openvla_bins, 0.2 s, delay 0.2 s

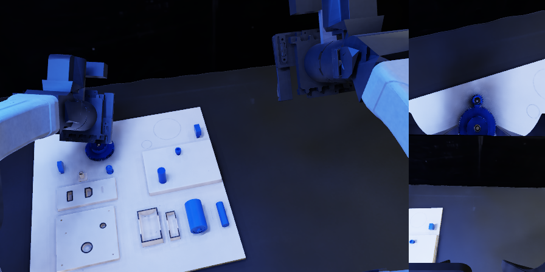R 167 -79 698, -15 -14 98, 98 -15 13, 74. L -229 7 858, 5 1 100, 100 6 -5, 53. Camera 725, 0 -62 -78

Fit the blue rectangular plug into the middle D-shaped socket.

128 128 128 128 128 128 255 152 125 129 127 123 121 181
